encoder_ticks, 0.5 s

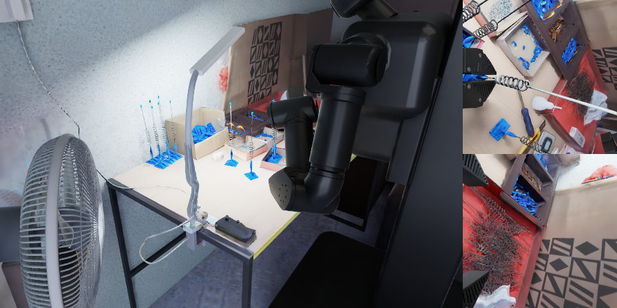R joints 26 -21 -51 -133 -9 52 63, 374 -457 150, 76 31 -58, 37 -93 -1, 108. L joints 1 26 -39 -149 40 76 21, 266 -84 90, 45 -61 -65, -78 -63 5, 8. Camera -230 981 626, 51 -72 -47, -81 -59 1
2349,1808,1473,538,1942,2637,2761,108,2060,2339,1609,352,2506,2909,2289,8

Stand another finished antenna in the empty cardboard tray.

2349,1808,1473,538,1942,2637,2761,108,2105,2515,1678,291,2559,2797,2224,0
